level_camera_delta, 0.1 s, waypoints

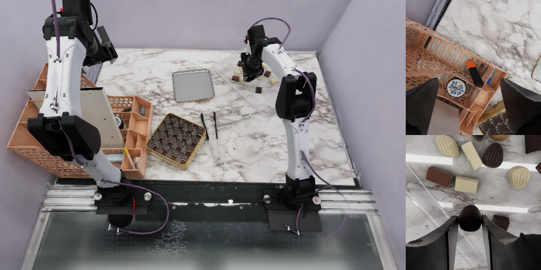R 211 776 727, -7 89 46, 99 1 13, 30. L -352 546 568, -32 77 55, 87 0 50, 85. Camera 839, 0 88 48, 100 0 0

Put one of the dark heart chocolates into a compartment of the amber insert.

R390450360495452493471 L500499500501501499501
